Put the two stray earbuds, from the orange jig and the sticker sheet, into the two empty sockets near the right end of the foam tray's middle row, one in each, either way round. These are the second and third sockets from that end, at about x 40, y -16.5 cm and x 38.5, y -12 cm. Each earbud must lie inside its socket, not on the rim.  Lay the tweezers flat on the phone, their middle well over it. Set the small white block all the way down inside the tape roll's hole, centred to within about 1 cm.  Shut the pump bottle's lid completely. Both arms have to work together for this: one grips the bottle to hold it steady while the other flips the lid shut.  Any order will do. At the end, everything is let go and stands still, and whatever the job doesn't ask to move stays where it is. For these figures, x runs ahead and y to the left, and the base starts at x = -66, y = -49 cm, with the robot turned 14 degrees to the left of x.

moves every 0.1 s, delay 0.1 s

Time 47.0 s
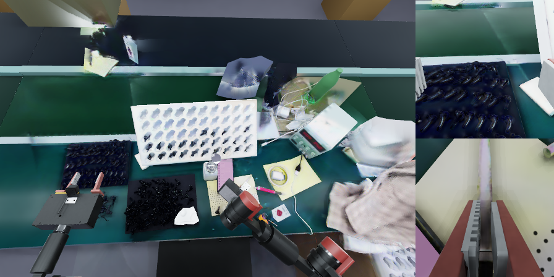C568 R547693270534587536573500431006e581640211 L406653279499536593600503500071e406640139 E500554

R500487500
R500486500
R500486501
R500487501
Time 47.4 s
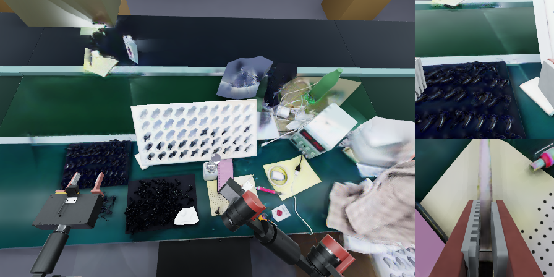C568 R547687270534587536573500431006e581640213 L406653279499536593600503500071e406640139 E500554

R500486500
R500489500
R499495500
hold
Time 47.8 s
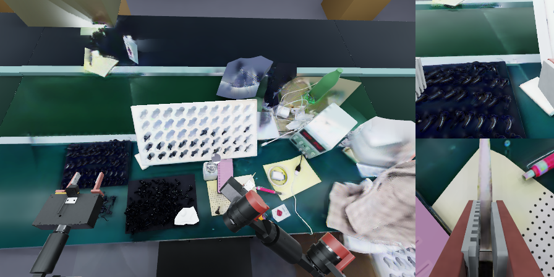C568 R547682271534587536573500431006e581639214 L406653279499536593600503500071e406640139 E500554

hold
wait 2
R498500503500497500494e503500502
R492500509500487501494e510500506
R485500513500476501494e520500511
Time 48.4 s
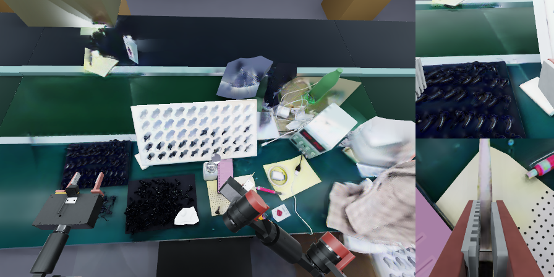C568 R546682271532587537576500435006e582638215 L406653279499536593600503500071e406640139 E500554

R480500513500468501494e527499514
R477500509500464501494e531497515
R478501501500464500494e532496515
R481501495500467499494e529495513
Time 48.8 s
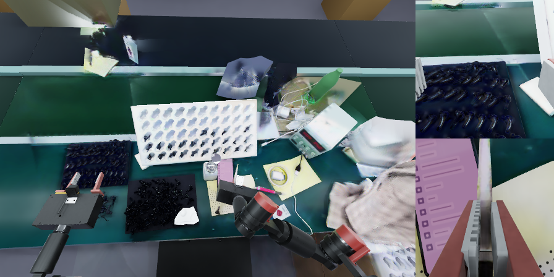C568 R536682276508588547598501480006e593638221 L406653279499536593600503500071e406640139 E500554

R487502492499474499494e524495510
R493501494499485500494e515496506
R498500498500495500494e506499502
hold
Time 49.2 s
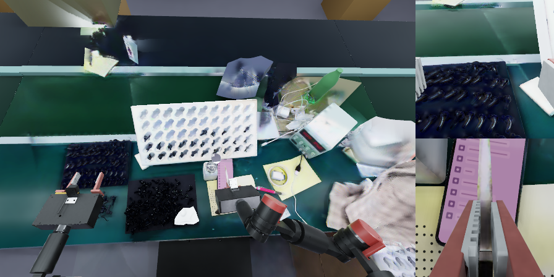C568 R531682273494588547599500513006e601636224 L406653279499536593600503500071e406640139 E500554

hold
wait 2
R500506501
R500512503
R501509503
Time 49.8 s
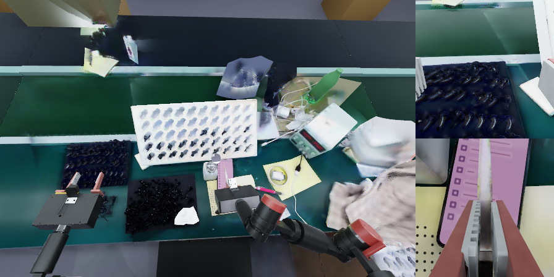C568 R530683274493588547599501513006e601636224 L406653279499536593600503500071e406640139 E500554

R501509503e497510485
R501512504e496512481
R501509502
R499508502
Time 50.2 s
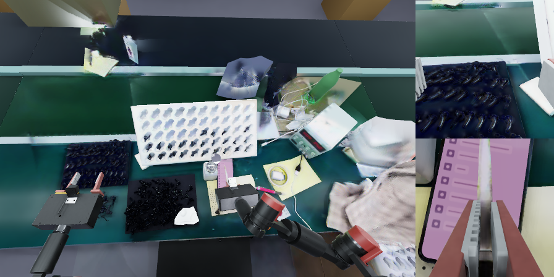C568 R531688275494588547599500513006e601639219 L406653279499536593600503500071e406640139 E500554

R500511503
R501509502e497506489
R500505501e496506488
R499502500500500501514
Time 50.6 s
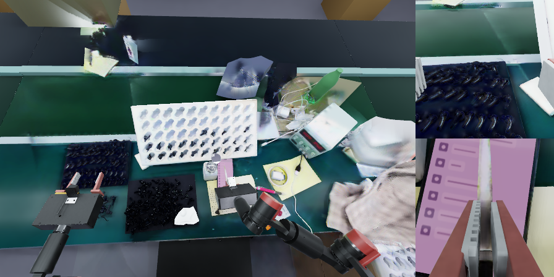C568 R531692276494588547599500514006e601641217 L406653279499536593600503500071e406640139 E500554

R500500500500500500514
R500500500500500500509
hold
hold
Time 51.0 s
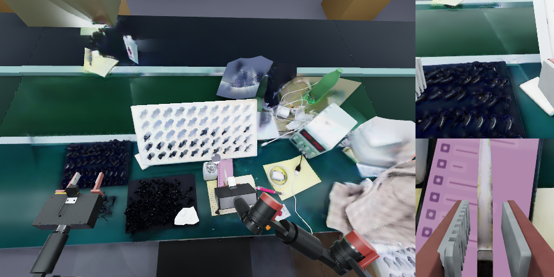C568 R531692276493588548599500514019e600641216 L406653279499536593600503500071e406640139 E500554

hold
R500495498
R500489496
R500491498
R500491499
R500487500
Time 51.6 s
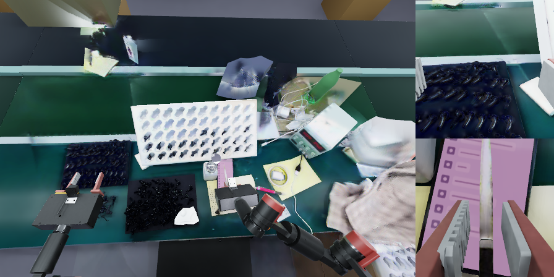C568 R531689275493588548599500514019e600641216 L406653279499536593600503500071e406640139 E500554

R500486500e494500500
R500486500e494500500
R499487500
R500487500
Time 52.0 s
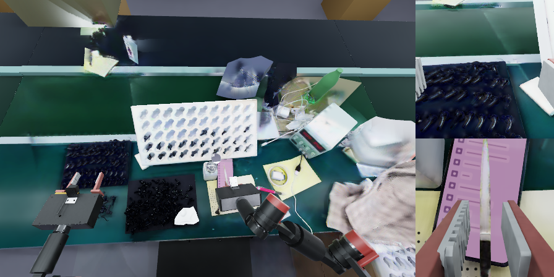C568 R531683275493588547599500514019e599640217 L406653279499536593600503500071e406640139 E500554

R500492500
R500498500
hold
hold
